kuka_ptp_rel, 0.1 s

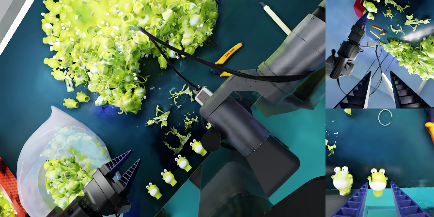R joints -41 -69 83 -138 -42 71 -4, 109 -216 22, -5 1 -100, 0 -100 -2, 48. L joints -32 71 -60 -115 147 32 -22, 244 20 191, -4 -92 -38, 80 20 -57, 40. Camera 211 -233 763, 10 18 -98, -76 -62 -19

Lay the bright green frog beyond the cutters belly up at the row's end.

R: PTP_REL {A1 -1.19, A2 -5.21, A3 -1.91, A4 -2.41, A5 -3.87, A6 -2.71, A7 -2.02}
R: GRIP(48.3)
L: GRIP(40.3)
